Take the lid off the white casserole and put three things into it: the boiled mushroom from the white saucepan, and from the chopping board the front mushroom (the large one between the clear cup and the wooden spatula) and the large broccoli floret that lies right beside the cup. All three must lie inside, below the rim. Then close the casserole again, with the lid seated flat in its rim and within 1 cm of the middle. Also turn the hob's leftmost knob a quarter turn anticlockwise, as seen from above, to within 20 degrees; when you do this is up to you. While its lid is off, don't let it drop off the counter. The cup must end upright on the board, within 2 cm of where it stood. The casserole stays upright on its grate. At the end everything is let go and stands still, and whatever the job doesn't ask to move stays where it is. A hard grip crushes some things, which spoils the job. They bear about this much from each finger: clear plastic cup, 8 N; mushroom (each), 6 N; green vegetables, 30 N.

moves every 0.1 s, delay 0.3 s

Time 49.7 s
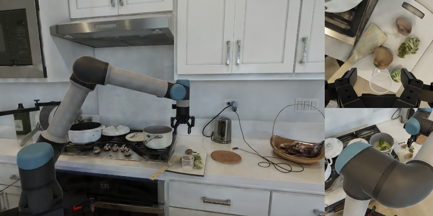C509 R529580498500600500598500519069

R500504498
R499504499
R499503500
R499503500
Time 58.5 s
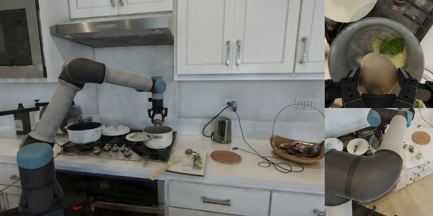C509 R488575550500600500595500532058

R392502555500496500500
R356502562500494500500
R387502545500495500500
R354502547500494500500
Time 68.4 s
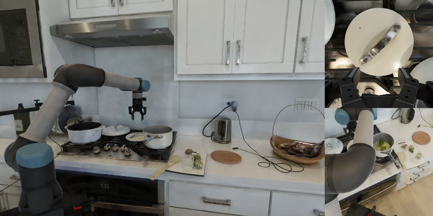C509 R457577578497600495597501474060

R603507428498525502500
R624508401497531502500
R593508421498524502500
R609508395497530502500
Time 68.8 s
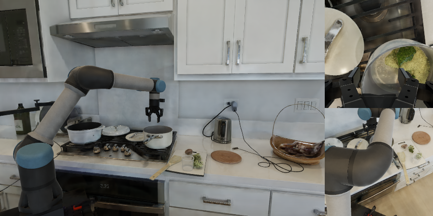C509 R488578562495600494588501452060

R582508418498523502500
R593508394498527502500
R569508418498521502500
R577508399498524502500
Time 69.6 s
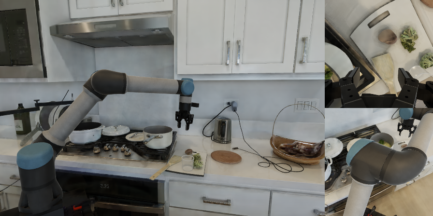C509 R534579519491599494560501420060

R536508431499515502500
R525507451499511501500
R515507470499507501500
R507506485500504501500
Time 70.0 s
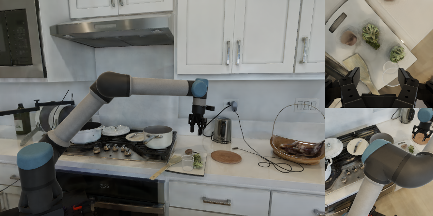C509 R548579496489599494545500411060

R503506493
R501506497
R501506499
R500506500
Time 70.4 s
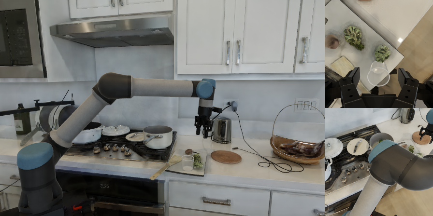C509 R553579487488599495538500408060

R500505500
R500503501
hold
hold
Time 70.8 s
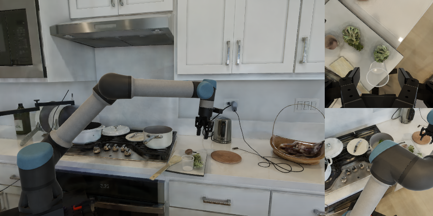C509 R553581487487599495538500407060

hold
hold
hold
R499515498
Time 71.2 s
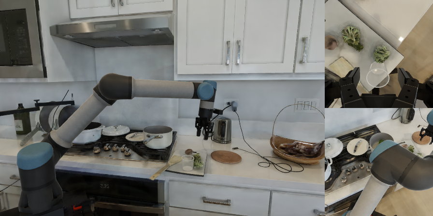C509 R553581487487599495537500407060

R497551494
R492585489500501500500
R488594487
R489577489
R491552492
R494530495
R496516497
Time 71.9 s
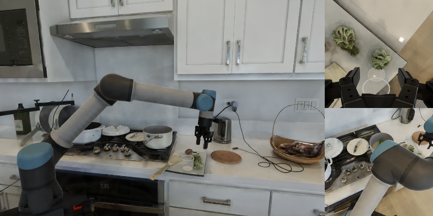C509 R552596485487599495537500407060

R498509497
R499505498
R499503498
R499502499
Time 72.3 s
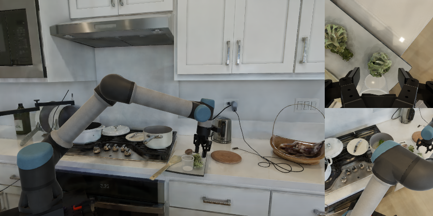C509 R551606484487599495537500407060

hold
hold
hold
hold
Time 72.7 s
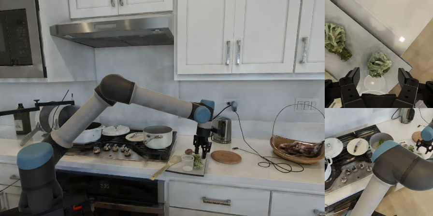C509 R550607483487599495537500407060

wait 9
R500505500
R500511500
R499515499500499500500
R498521499
R497525499
R497526499
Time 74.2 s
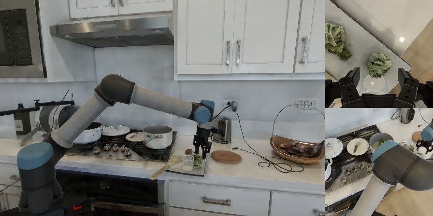C509 R550607483487599495537500407060

R496527499
R496528498
R496527498
R496521498
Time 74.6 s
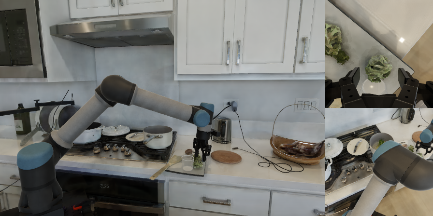C509 R550612483487599495537500407060

R497516499
R497511499
R498508499
R498506499499499500479
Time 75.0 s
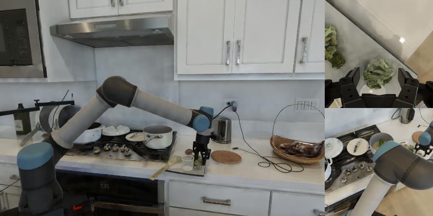C509 R550617483487599495537500407060

R498505499499499500479
R498505499500499500479
R499504500
R499502500500500500490
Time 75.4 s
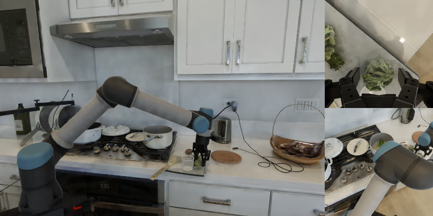C509 R549618483487599495537500407060

hold
hold
hold
hold
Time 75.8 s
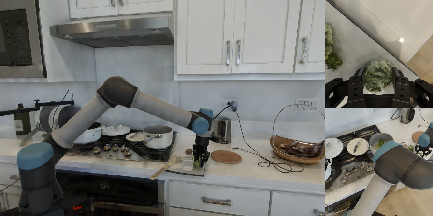C509 R549619483487599494538500408039

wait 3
R502495501
R504491502
R509471504
R513453505
R513436505
R512423505
R510415504
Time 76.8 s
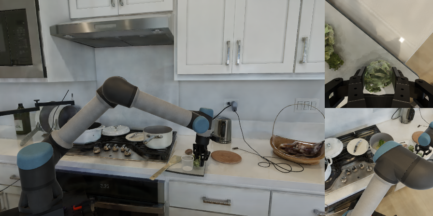C509 R550617483487599494538500407039

R509411504
R507430503
R506436503
R505441502
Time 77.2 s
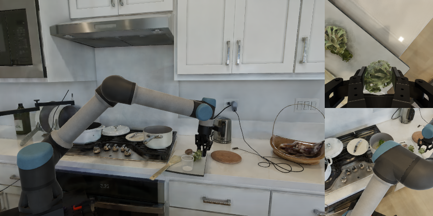C509 R552602484486599494538500407039

R504448502
R503453502
R503463501
R502472501
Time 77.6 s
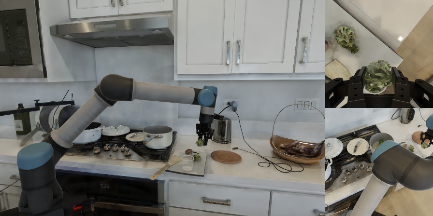C509 R554587485486599494538500407039

R502480501
R501486501
R501490501
R501492501
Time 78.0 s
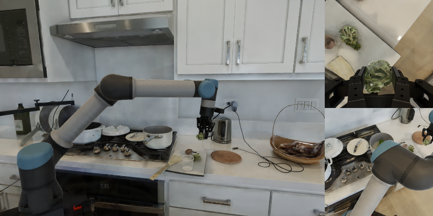C509 R554579485486599494538500407039

R501493500
R500494500
R500495500
R500497500
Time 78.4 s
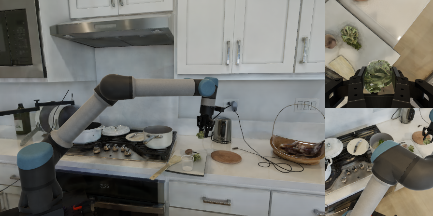C509 R555577485486599494538500407039

hold
hold
hold
hold
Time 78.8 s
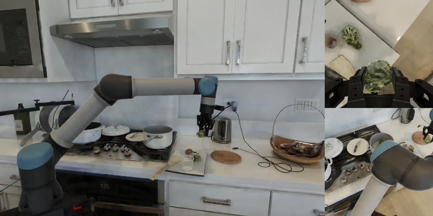C509 R555576485487599494538500407039

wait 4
R497501506
R489500522
R475500547499501499500
R457498577
R435497606499502497500
R443497591499502497500
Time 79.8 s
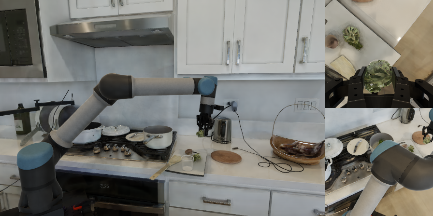C509 R554576487487599494538500407039

R424496608499502497500
R441497580499502497500
R416496600499502497500
R433497577499502497500
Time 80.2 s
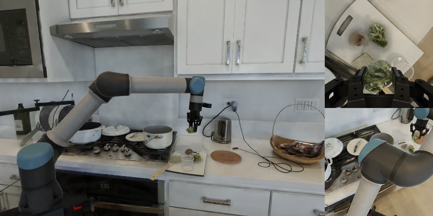C509 R542576507489599494537498407039

R403496598500503496500
R422497575500502497500
R389497594500503496500
R412497572500502497500
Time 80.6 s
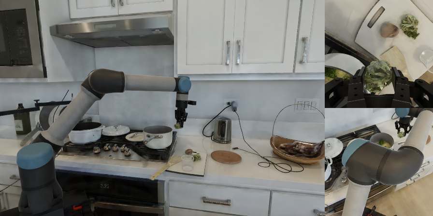C509 R524575529491599493535497407039

R377497587501503497500
R403498565501502497500
R368498576501503497500
R396498556501502498500
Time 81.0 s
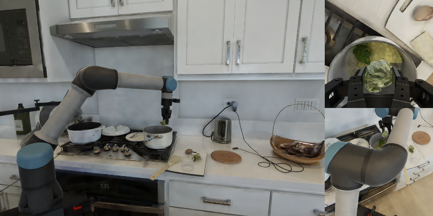C509 R502575549494600493534495406039

R361499563501503497500
R392499546501502498500
R359499548502503497500
R391499534502502498500
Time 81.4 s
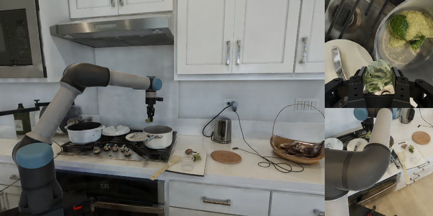C509 R474575566496600494532495405039

R361500534502503498500
R393500523502502498500
R367500520502503498500
R399500513502502499500
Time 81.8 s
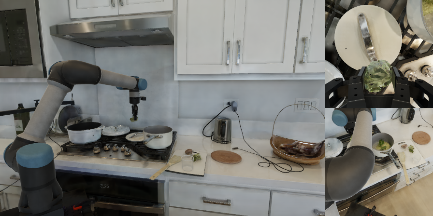C509 R441575578498600495530496405039

R378501508502503499500
R366501502502503499500
R391501499502502499500
R387501493502502499500
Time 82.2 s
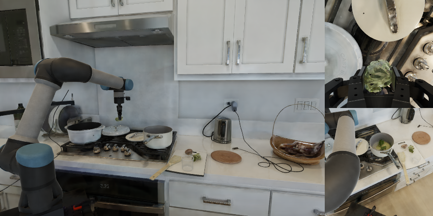C509 R416575582499600497528497404039

R394501489502502499500
R404501487
R423501488
R448501491
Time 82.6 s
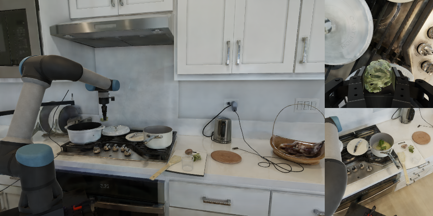C509 R387576582500600498526498404039

R470500494
R484500496
R493499498
R497499499
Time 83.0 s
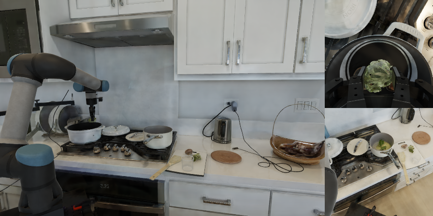C509 R368576579500600499525499403039

hold
R502499501
R503500501
R503500501
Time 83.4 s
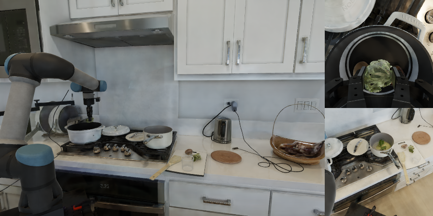C509 R364576578500600499525499403039

R503500501
R503500501
R502500501
hold
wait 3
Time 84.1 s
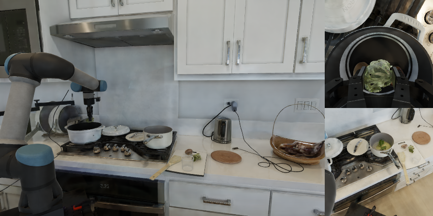C509 R365576578500600499525499403039

hold
R501521502
R504565504
R506606503
R507616500
R505594498
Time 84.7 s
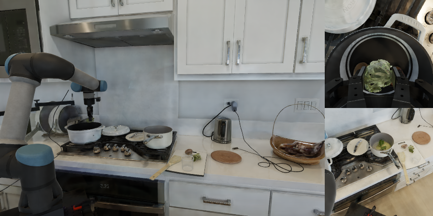C509 R365577579500600499525499403039

R503563496
R501536496
R500519497
R500508498
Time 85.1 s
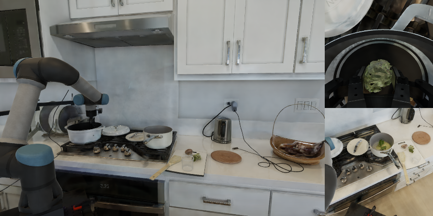C509 R367600580500600499525499403039

hold
R500496500
R500494500
R500494500
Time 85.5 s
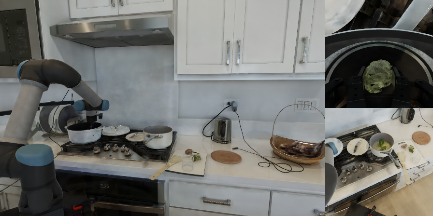C509 R367608579500600499525499403039

R500494501
R500494502
R500494502
R500496502
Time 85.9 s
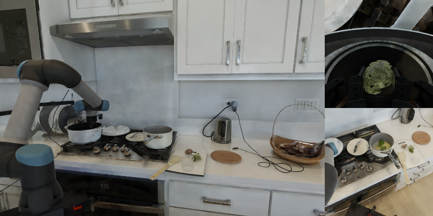C509 R367609578500600499525499403039

R500497501
hold
hold
hold
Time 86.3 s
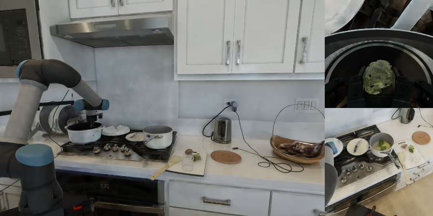C509 R367607579500600499525499403039

hold
hold
R500502500501500500514
R500502500500500500514
R500502499500500500514
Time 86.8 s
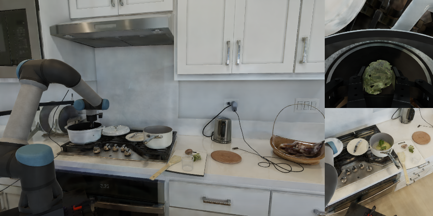C509 R367607579500600499525499403039

R500501499500500501514
hold
hold
hold
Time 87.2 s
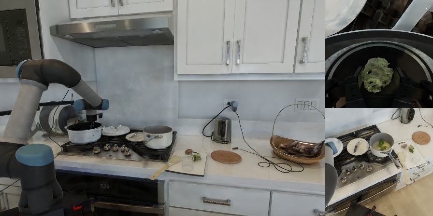C509 R367607579500600500525500403051

hold
hold
hold
hold
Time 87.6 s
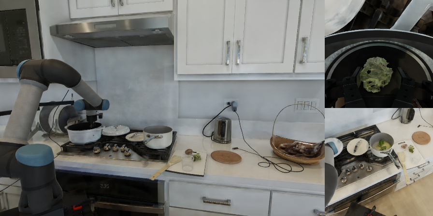C509 R367607579499600500525500403053

hold
R500495500
R500490500
R498473500
R497457500
R496443500
R495435500
R495436500500500499507
R495440500500500499507
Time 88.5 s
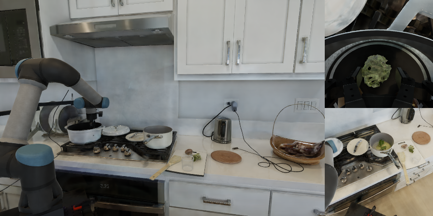C509 R367602578499600500525500403053

R495450500500500499507
R496460500500500500507
R496471500
R497480501
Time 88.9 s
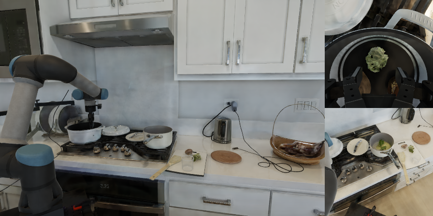C509 R366588578500600499525500403055

R497487501
R498492501
R498495501
R498497501
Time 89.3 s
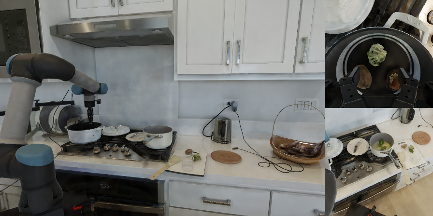C509 R366580578500600499525499403060

R498498501
hold
hold
hold
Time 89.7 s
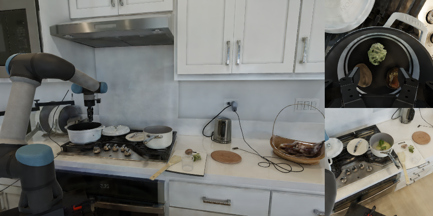C509 R365578578500600499525499403060

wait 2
R503501504500499500500
R511501515500495500500
R522502530500489500500
R536504547500483500500
R549507562500477500500
